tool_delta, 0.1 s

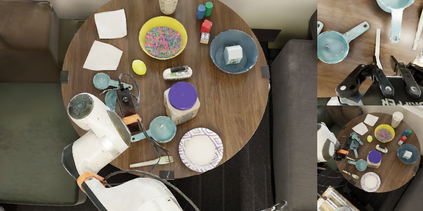R -140 1157 265, 14 99 3, 28 -1 -96, 37. Camera 1219, 0 95 30, 100 0 0

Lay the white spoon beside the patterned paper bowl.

R499497499500500500499
